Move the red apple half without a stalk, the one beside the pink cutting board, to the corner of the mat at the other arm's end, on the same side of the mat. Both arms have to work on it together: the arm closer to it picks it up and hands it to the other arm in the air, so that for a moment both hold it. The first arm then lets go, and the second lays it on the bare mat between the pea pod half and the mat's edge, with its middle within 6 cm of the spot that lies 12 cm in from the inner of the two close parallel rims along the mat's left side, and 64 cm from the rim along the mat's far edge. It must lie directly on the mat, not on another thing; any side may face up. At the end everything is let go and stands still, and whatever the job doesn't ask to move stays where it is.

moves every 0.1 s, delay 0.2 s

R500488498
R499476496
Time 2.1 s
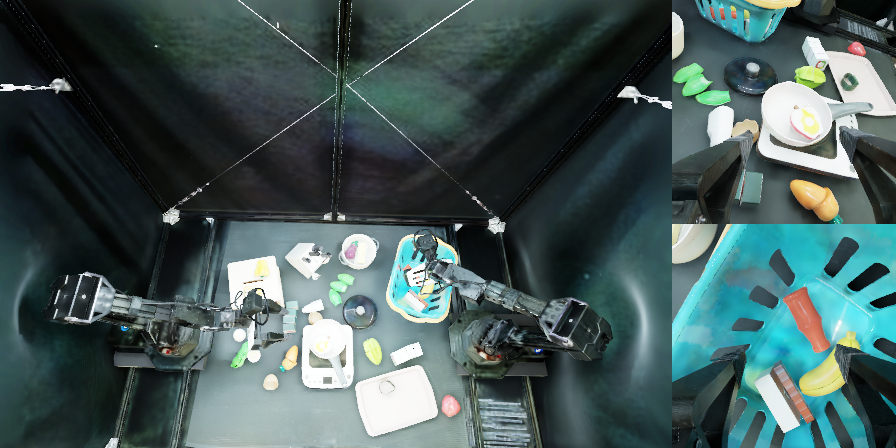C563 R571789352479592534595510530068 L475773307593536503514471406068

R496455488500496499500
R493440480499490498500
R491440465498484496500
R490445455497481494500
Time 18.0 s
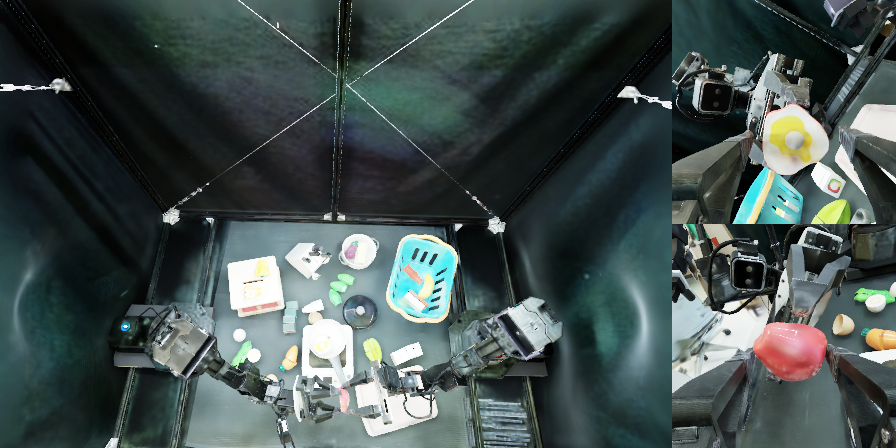C563 R511768259403514482486527595054 L512769257597483484506586450068

L502506505
L502505504
L502506504
L502505504501500501472
L501503502500500501472
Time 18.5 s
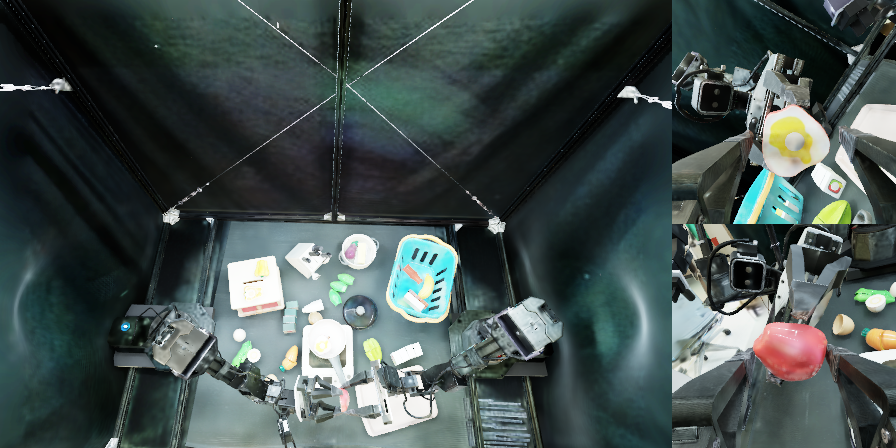C563 R511768259403514482486527595054 L513769258597484484506586450068

L501502501500500501484
L501502501500500501491
L501502501499500501491
L500500500500500500491
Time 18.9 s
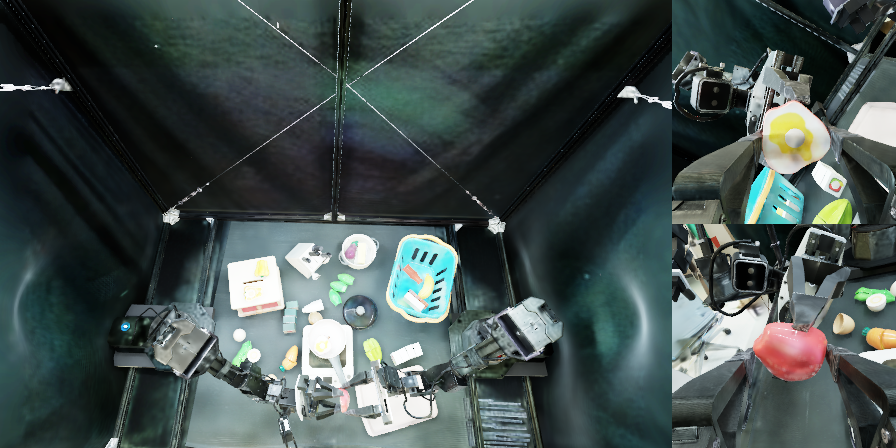C563 R511768259403514482486527595054 L513769258597484484506587450049

L500500500
hold
hold
R500500501500500500516
R500501500501500500516
R499500500500500500511
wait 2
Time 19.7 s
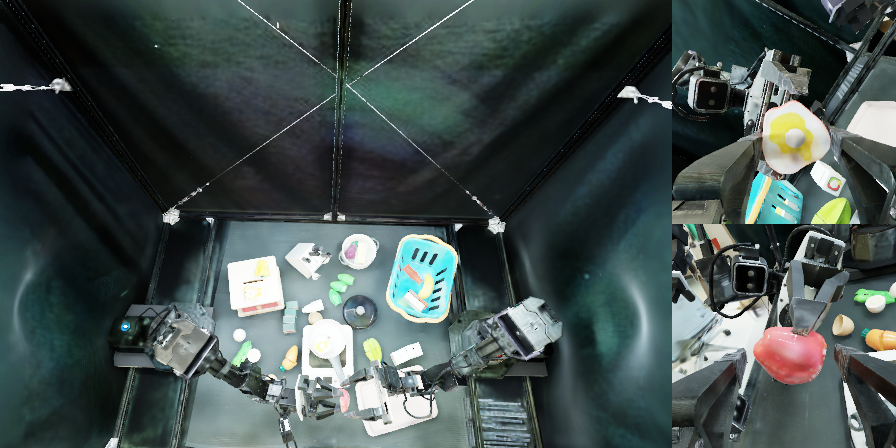C563 R511768259403514482486527595068 L513770258597484484506587451049

R500502499
hold
R507499501 L492501500501501502490
R514498502 L483502502502502504490
R526494506 L471505503502505512490
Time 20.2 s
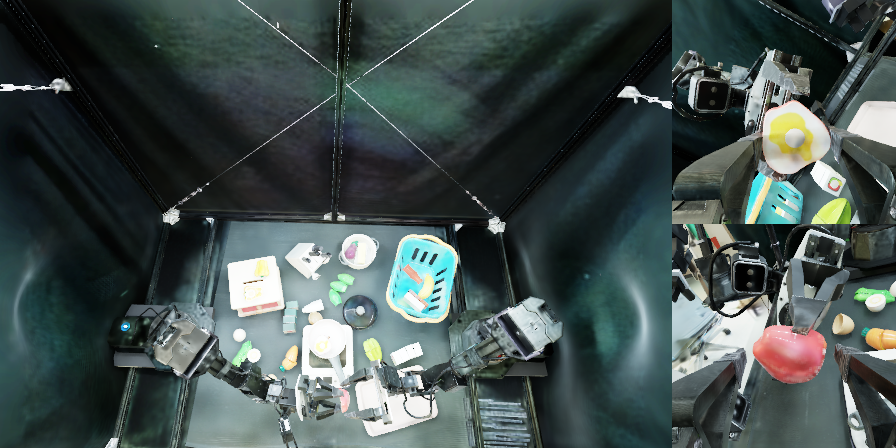C563 R512767260403514482487527595068 L512770259598485484505587451049

R537493506 L463505501501508518490
R542491506 L460505500501509520490
R542490506 L460506498500509519490
R535493505 L467508497500507515490
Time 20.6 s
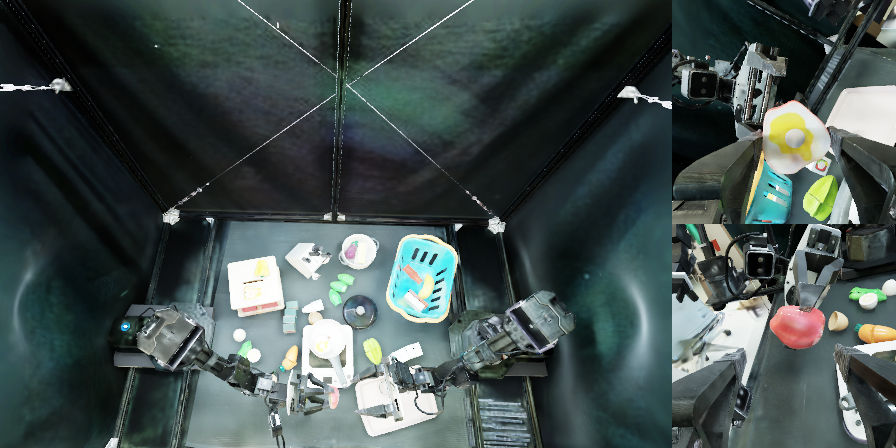C563 R521764262402513483487527595068 L503771260598502478488587453049

R531495505 L464509497501508516490
R530494505 L458510497501509518490
R522497504 L466508497500507514490
R517500502 L464510496501508515490
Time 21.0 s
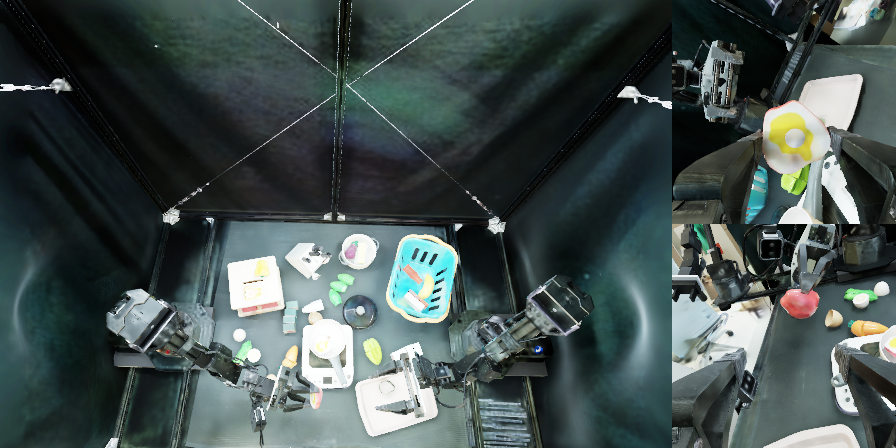C563 R533758264402512483487528595068 L490773260593522469466583455049

R513502502502500498500 L460512496501509517490
R511503500502499498500 L463510496501508514490
R508506499502499498500 L461511495502508515490
R504508500502499498500 L458512493503510516490
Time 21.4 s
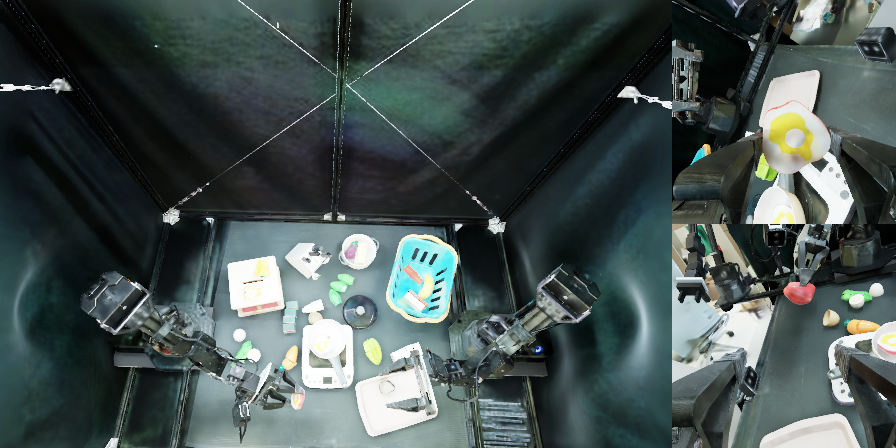C563 R537756264402512483487528595068 L479774259585536461449576459049

R503508500 L461511494502509514490
R503508499502499498500 L460513494504510515490
R502507499 L457514493505511516490
R502507500 L463513493505509514490
